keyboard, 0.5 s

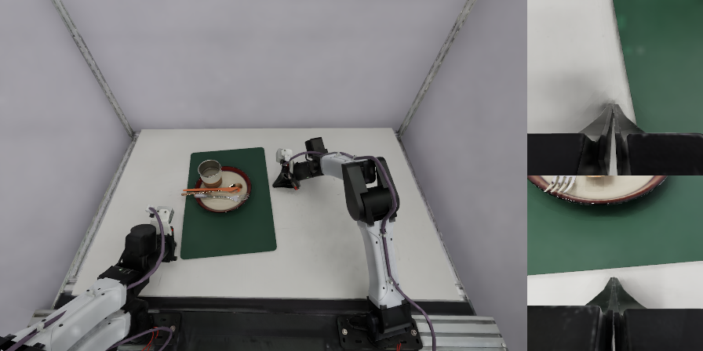R 25 778 574, -93 38 2, 0 -4 100, 0. L -299 777 354, 7 60 80, 100 -1 -9, 0. Camera 796, -2 78 62, 100 2 0

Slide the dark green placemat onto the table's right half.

R> d3 r10 w15 L> d27 r6 w5 i1 q1
